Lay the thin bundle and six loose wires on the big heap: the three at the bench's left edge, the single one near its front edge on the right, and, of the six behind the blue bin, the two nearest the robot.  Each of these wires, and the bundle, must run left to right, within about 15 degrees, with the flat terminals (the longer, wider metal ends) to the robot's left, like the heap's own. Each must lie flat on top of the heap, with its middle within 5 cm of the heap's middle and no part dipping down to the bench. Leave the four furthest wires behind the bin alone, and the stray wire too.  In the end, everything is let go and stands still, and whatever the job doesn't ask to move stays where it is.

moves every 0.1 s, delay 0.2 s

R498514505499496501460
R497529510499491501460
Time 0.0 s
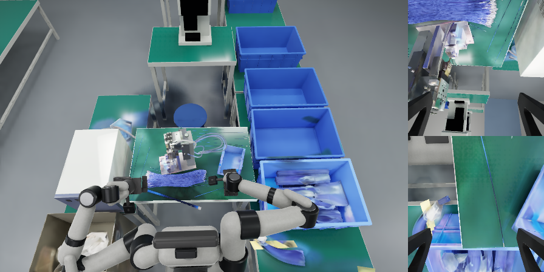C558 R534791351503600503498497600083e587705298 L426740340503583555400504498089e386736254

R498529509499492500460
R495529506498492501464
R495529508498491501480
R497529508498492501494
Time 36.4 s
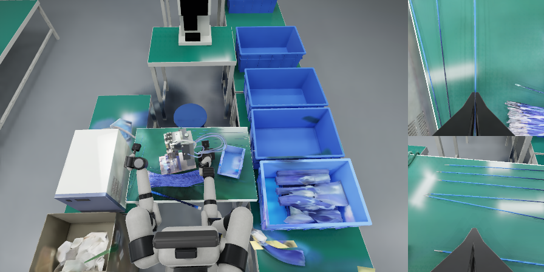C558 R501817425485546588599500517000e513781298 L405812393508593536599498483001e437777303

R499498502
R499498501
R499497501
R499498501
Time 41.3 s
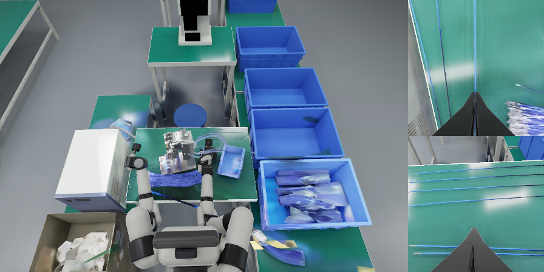C558 R508816427503547588600501496000e508778301 L405812393508593536599498483001e437777303

R500502498
R501502499
R500502499
hold
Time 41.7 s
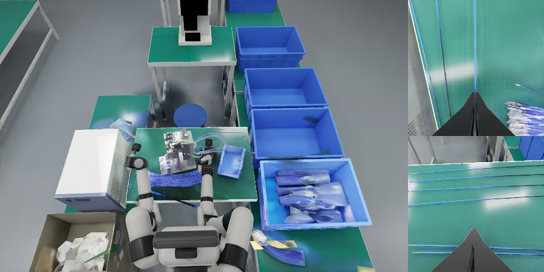C558 R508816427503547588600500496000e508778301 L405812393508593536599498483001e437777303

hold
R494500502500494500540
R487500504500488499540
R485500504500486499540
R485496507501486499520
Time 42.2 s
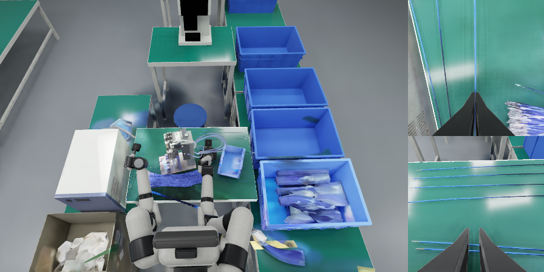C558 R505817427494547588600500507037e510779301 L405812393508593536599498483001e437777303

R484496507501486499508
R484498506501486498500
R485499505500485499500
R485498506501485499500
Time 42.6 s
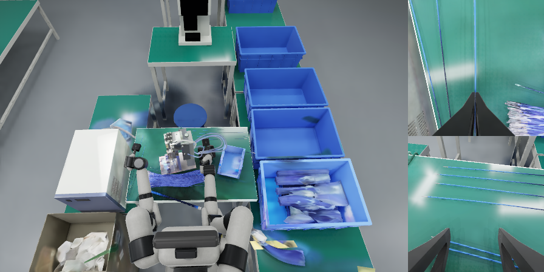C558 R499817428480547586597498524050e515779302 L405812393508593536599498483001e437777303

R485496507501486499500
R483497507501486499500
R489496505501491500500
R497496504501497500500
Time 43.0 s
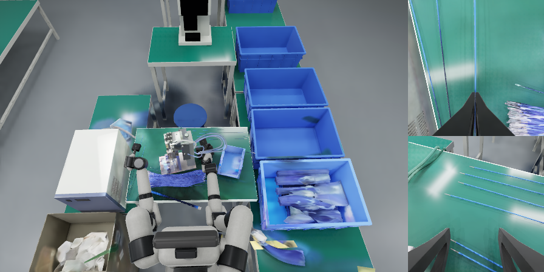C558 R493818430462547580590497544050e519778305 L405812393508593536599498483001e437777303

R498503502
R497509502
R498512501
R501511502
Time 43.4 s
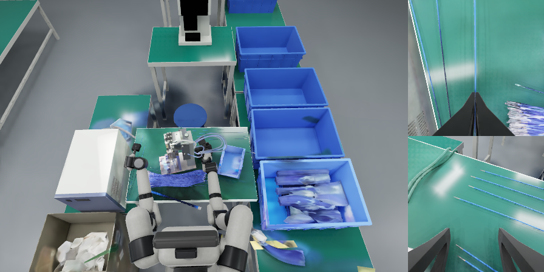C558 R491820430460547579588496547050e520777306 L405812393508593536599498483001e437777303

R507509500499502501500
R511506499498503501500
R513505498498504500500
R515505497498504500500
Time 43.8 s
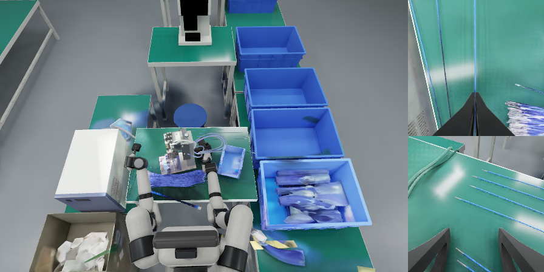C558 R491820432460545580588496547050e520776307 L405812393508593536599498483001e437777303

R515506496499505500500
R517506497499505500500
R516506497498504500500
R517505497498504500500
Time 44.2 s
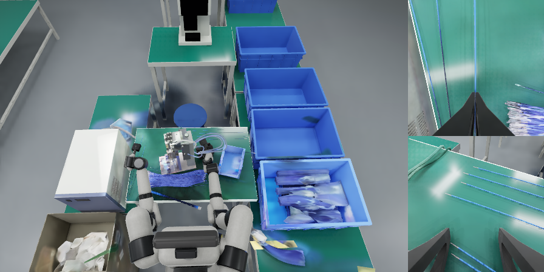C558 R495820431463545582590496543051e521777306 L405812393508593536599498483001e437777303

R512499497498503500500
R506491497
R506485498500504501500
R506482498501507501500
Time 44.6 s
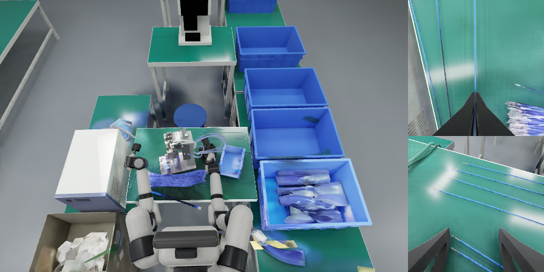C558 R500819431467547582592496540051e521778305 L405812393508593536599498483001e437777303

R504491498499505501500e502502496
R500499498e504500499
hold
R502500501
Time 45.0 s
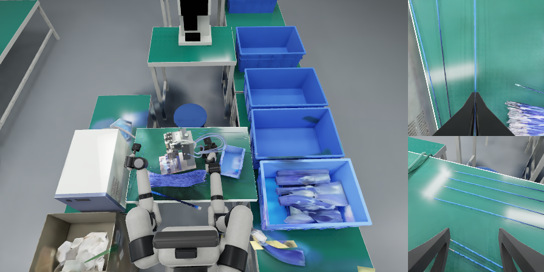C558 R501815430470546583593497536051e521779303 L405812393508593536599498483001e437777303

R502499501
R502499501
hold
hold
hold
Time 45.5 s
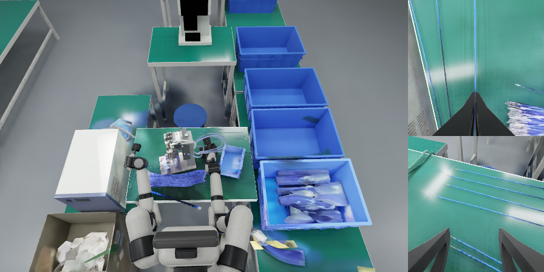C558 R501815430470546583594497535051e521779303 L405812393508593536599498483001e436777303

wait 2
R501497500501504504492 L494491510495502499500
R502494499502508509492 L488482519490504497500
R502493499503508510485 L484472525490504498500
R500493498503509513485 L478468525491507504500e458447533
